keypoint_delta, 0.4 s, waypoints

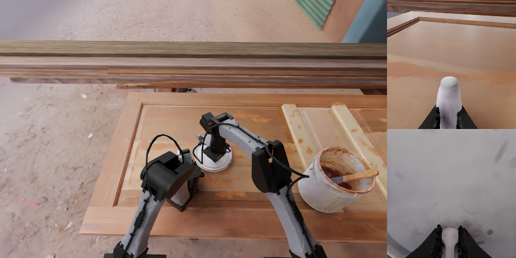R 98 792 498, 1 100 0, 72 -1 69, 15. L -61 780 508, -28 16 95, 96 2 28, 12. Camera 809, 0 76 65, 100 0 0

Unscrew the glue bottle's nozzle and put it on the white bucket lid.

R500502499512500507491500486 L501502498496499498519500506
